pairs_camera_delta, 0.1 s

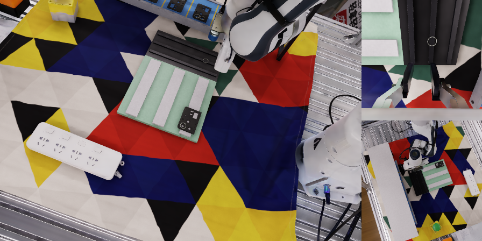R 116 -173 907, -19 45 87, 29 -82 49, 26. Camera 743, 18 -45 -87

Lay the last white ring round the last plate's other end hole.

position x=-2 y=+1 z=+2 rotation rx=-0.1 ry=+0.0 rz=+0.1 grip=+1
